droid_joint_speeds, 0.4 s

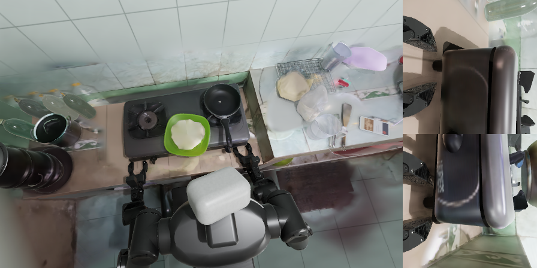R joints 26 -23 12 -90 -20 -18 -1, 387 -249 28, 93 16 -32, 15 -99 -5, 57. L joints 33 22 7 -89 25 -14 -3, 360 412 28, 93 6 -36, 6 -100 -1, 57. Camera 119 37 1236, 29 -4 -96, -13 -99 0

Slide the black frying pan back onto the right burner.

[0.15, -0.03, -0.02, -0.10, 0.01, -0.06, -0.02, 0.37, 0.12, -0.01, 0.02, -0.06, 0.00, -0.06, 0.00, 0.37]
